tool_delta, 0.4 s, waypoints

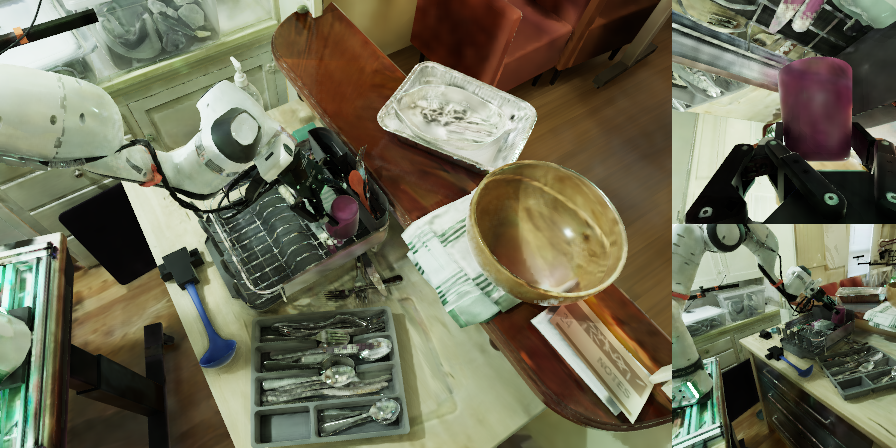R 15 767 482, 68 66 -31, 44 -4 90, 62. Camera 960, 0 86 50, 100 -1 0

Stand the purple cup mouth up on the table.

R582450344503548525460
